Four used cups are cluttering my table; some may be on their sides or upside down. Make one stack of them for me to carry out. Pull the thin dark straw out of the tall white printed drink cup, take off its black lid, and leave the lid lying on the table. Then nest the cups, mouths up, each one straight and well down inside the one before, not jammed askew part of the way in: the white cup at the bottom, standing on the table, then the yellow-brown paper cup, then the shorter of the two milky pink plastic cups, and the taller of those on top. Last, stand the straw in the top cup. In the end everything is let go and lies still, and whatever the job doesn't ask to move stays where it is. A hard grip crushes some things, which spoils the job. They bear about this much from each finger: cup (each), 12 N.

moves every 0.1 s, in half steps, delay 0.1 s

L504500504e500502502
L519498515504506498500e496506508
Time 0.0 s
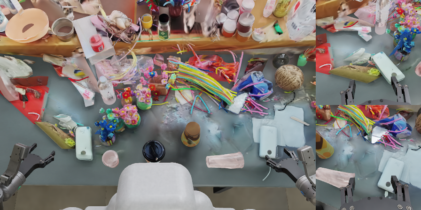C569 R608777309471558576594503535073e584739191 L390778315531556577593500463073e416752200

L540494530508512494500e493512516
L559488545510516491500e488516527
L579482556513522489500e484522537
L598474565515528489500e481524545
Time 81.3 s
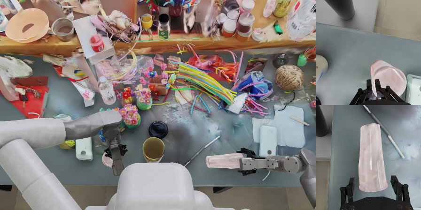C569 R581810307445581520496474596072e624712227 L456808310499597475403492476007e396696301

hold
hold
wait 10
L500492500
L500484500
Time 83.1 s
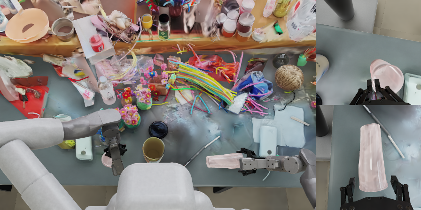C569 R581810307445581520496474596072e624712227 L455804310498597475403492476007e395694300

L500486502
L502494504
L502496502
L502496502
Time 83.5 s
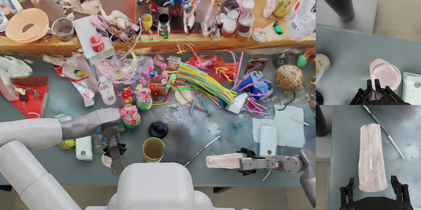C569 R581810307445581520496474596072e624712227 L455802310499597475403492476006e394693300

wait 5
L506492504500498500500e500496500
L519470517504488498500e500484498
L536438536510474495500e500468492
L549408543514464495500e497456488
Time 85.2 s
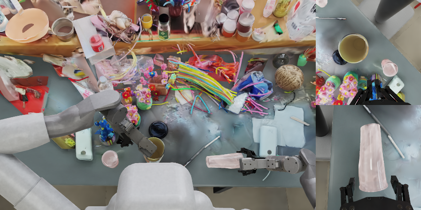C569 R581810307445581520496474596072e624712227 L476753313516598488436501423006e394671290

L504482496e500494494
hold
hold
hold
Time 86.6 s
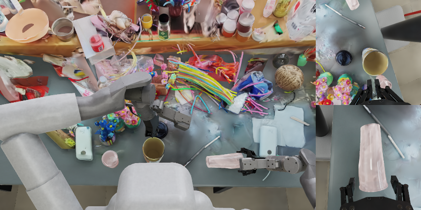C569 R581810307445581520496474596072e624712227 L496748320517597483472488405006e413669303

hold
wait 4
L488504499500504500500
L476504495500510500500
L468504494500512500500
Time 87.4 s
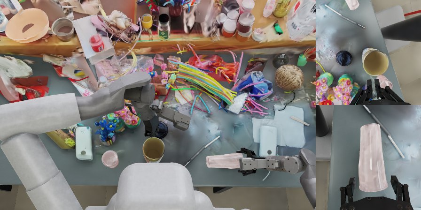C569 R581810307445581520496474596072e624712227 L495749320517597482470488405006e412669303

L470502496500512500500e487478479
L470502494500512500500e489474477
L468502496502510500500
L478502497500506500500
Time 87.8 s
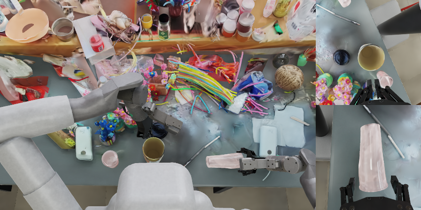C569 R581810307445581520496474596072e624712227 L490750318516597481462488408006e409666300

L480504497500508500500
L476506495500510500500e493482484
L472508494500510500500e493480480
L470508498502512502500
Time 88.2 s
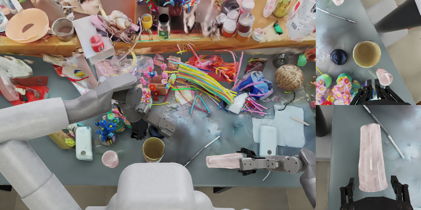C569 R581810307445581520496474596072e624712227 L485751317516597479456488411006e407665297

L470508496502512500500
L470508494500512500500
L482504495500506500500e497484486
L484506497500506500500e501480486
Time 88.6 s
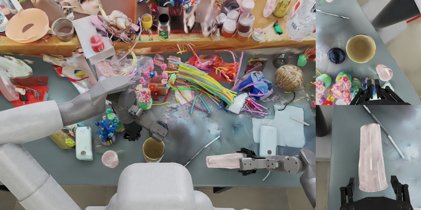C569 R581810307445581520496474596072e624712227 L480753317514597479449488415006e404664294

L476512497502512500500
L472516496500512500500
L476514493500510500500
L478514493500510500500
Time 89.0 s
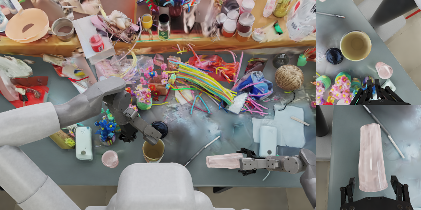C569 R581810307445581520496474596072e624712227 L476756316513597478443489418006e403663292

L480512493498510500500e493496490
L482510493498508500500e496494492
L484510497500508500500
L486512499502508500500
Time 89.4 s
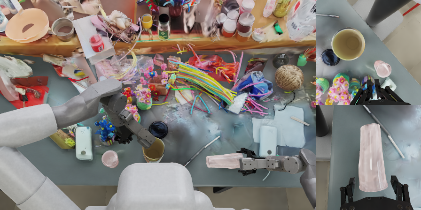C569 R581810307445581520496474596072e624712227 L472758315512596477438489422006e402663291

L488512497500506500500
L490510495500506500500
L490510497
L492510496500504500500
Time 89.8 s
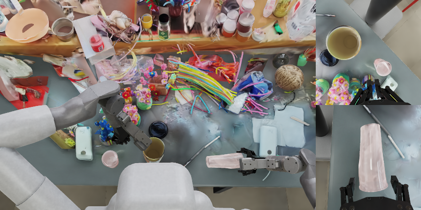C569 R581810307445581520496474596072e624712227 L470760315511597477435489425006e400664291

L494508496500506500500
L494508496
L494508496500504500500
L494506496
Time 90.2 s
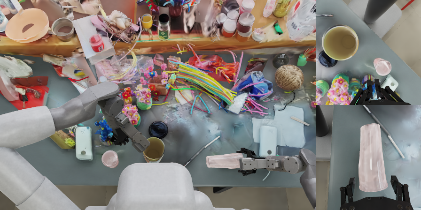C569 R581810307445581520496474596072e624712227 L468762315510597477433489427006e400664291

L494506498500504498500
L492508498
L492508496500504500500
L494506496
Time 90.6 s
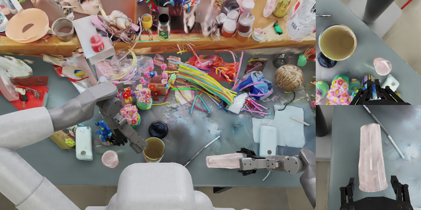C569 R581810307445581520496474596072e624712227 L467763315510597476431490429006e399665291

L494506498500504500500
L494508498
L494508496498504500500
L496504496
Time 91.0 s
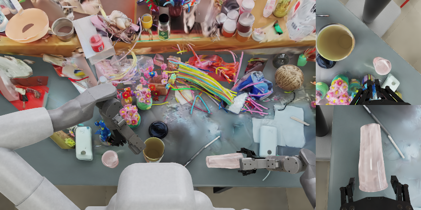C569 R581810307445581520496474596072e624712227 L466764314510597476429490430006e399666291

Le492510500
Le492510500
hold
hold
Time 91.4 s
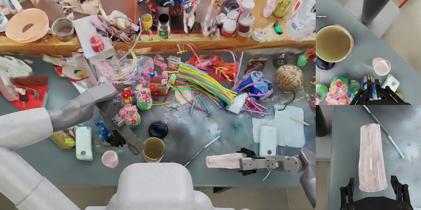C569 R581810307445581520496474596072e624712227 L466765314510596475428489431006e398667291

L492510500502506500518
L488520499502510500518
L488528493498510498512
L486528493498512498500
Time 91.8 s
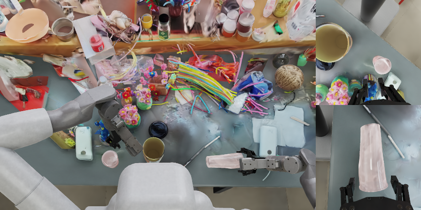C569 R581810307445581520496474596072e624712227 L464767314508597476425490434023e397668291

L486528493500512500500
L488526495500512500500
L494516494498506498500e490520503
L494518494498506498500e488524505
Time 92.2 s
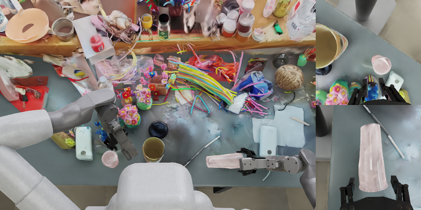C569 R581810307445581520496474596072e624712227 L462772313507597475420490441024e397670292

L492524496500510498500
L492528494500512500500
L492528494500510500500
L492528494498512498500
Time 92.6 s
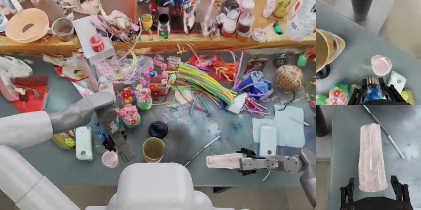C569 R581810307445581520496474596072e624712227 L460777313506597475416491446024e395674293

L492530494498512498500
L496518498500506500500e492524504
L498518496500506500500e492526506
L498524496500510498500
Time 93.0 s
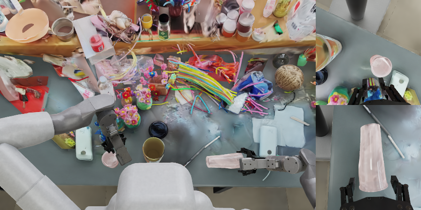C569 R581810307445581520496474596072e624712227 L458782312504597474413491452024e395677295

L496530496498512498500
L496530496498512500500
L496526496500510500500
L496524496500508498500e494524504
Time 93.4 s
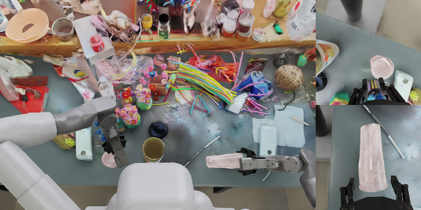C569 R581810307445581520496474596072e624712227 L457787312503596474409491460024e395680297

L496520496500508498500e492526504
L498518496498508500500
L500516498500506500500
L500516500500506500500
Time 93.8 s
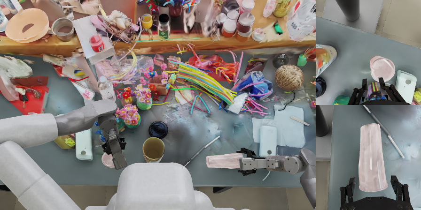C569 R581810307445581520496474596072e624712227 L457791312502596473407492465024e395683298

L500516498500506500500
L500514498500506500500e496518504
L500512498e494520500
L500510498498504498500
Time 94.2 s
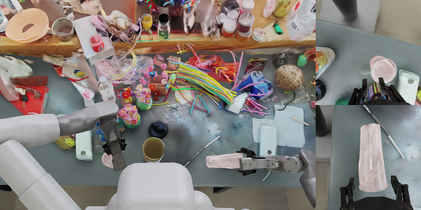C569 R581810307445581520496474596072e624712227 L456794311500596474405492469024e396685299

L500510498
L500510500500504500500
L500510500
L500508500500504500500
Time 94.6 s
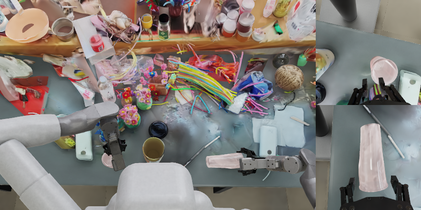C569 R581810307445581520496474596072e624712227 L456796311500596473405492471024e396687299

L500508498
L500510498500504498500
L500510498
L500510500500502500500
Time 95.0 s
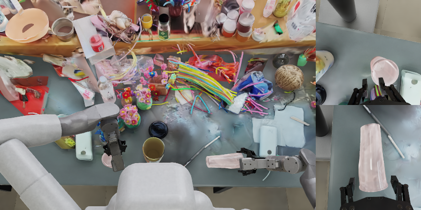C569 R581810307445581520496474596072e624712227 L456797311500596473404493474024e396688300

L500510500500504500500
L500510498e496516500
L500506498e494516498
hold
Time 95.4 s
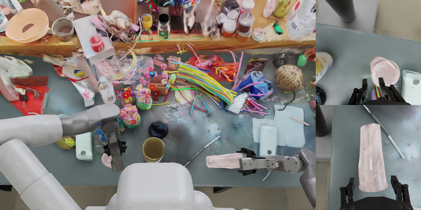C569 R581810307445581520496474596072e624712227 L456799311499596473403493476024e396689300

hold
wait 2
L498506498502502500500
L498512496
L500510492
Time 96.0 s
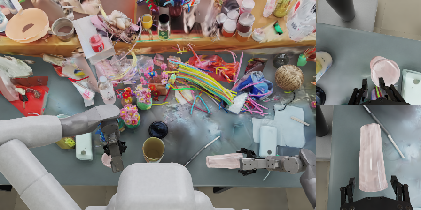C569 R581810307445581520496474596072e624712227 L456800311499597474403493476024e395691300

L500510494
L502512496
L500514496
L500512496e494516496
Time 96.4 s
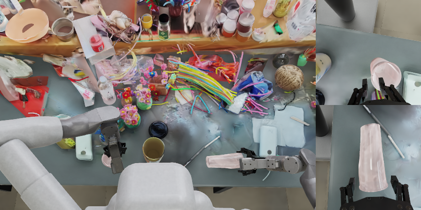C569 R581810307445581520496474596072e624712227 L456802310499597474403493476024e395692300

L500510496e492514496
L502508498
L502508500
L502508500
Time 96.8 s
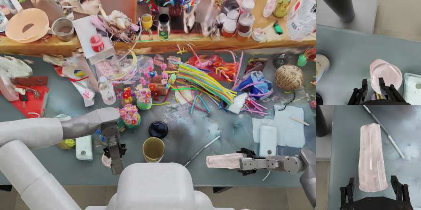C569 R581810307445581520496474596072e624712227 L455804310499596474403493476024e395694300

L502508498
L502510498
L502510498
L502508498
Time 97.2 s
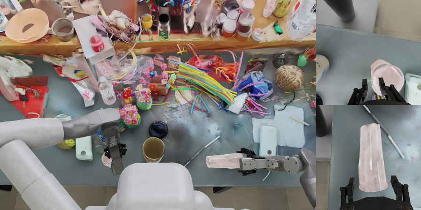C569 R581810307445581520496474596072e624712227 L455806310499597474403493476024e395695300

L500508498
L500508498e494510496
L500506498e494510494
L502506498
